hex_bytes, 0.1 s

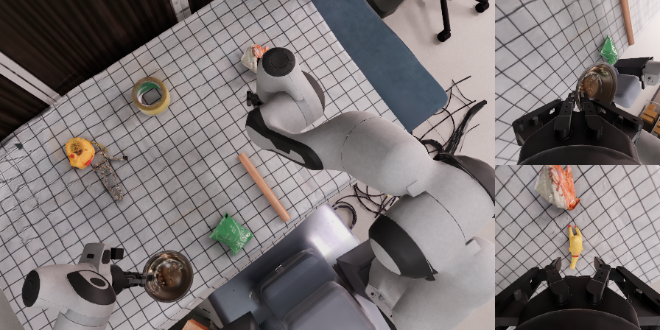R 62 1169 346, 0 100 0, 100 0 -5, 69. L -273 1151 -118, 47 88 -3, 88 -47 -4, 10. Camera 1268, 0 99 15, 100 0 0

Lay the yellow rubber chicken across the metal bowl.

7FE7FC8008008008002E7800800800800800800FFC
